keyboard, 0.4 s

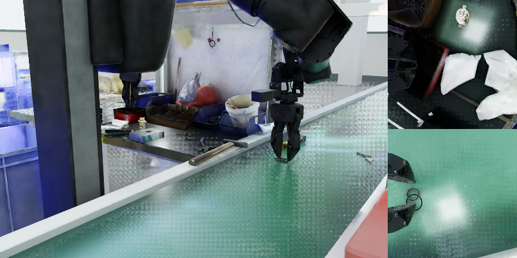R 275 347 1080, 0 100 0, -56 0 83, 35. L -283 287 1640, -9 98 17, -96 -13 26, 9. Camera 364, 0 24 97, 100 0 0

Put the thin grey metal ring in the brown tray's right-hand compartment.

R> d1 f5 w1 L> a2 f20 w2 x9
